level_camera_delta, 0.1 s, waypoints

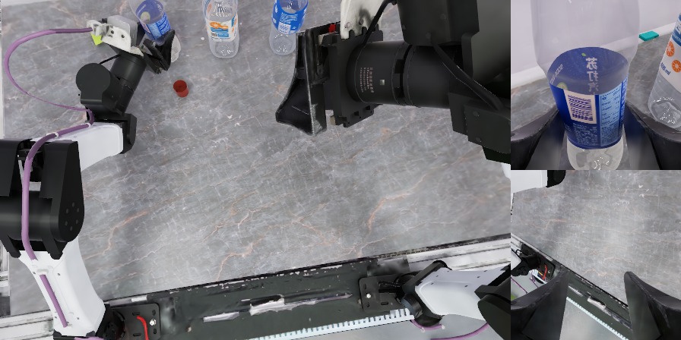R 64 395 155, -62 71 34, 77 44 47, 55. L -189 648 412, 38 -8 92, 92 -1 -38, 52. Camera 741, 2 98 18, 100 -2 0

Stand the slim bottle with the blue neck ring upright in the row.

R499499500501500500499 L501501500502500500460
